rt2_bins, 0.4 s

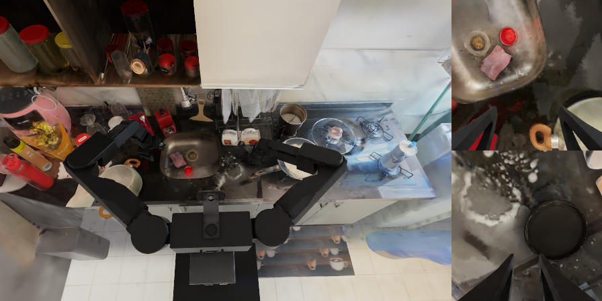R 423 -206 92, 11 18 -98, 87 -50 0, 28. L 437 298 151, -8 -22 -97, -94 34 0, 69. Camera -172 -27 1234, 50 -3 -87, -3 -100 2

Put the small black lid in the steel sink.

0 128 128 128 128 128 128 178 127 127 127 128 128 128 76
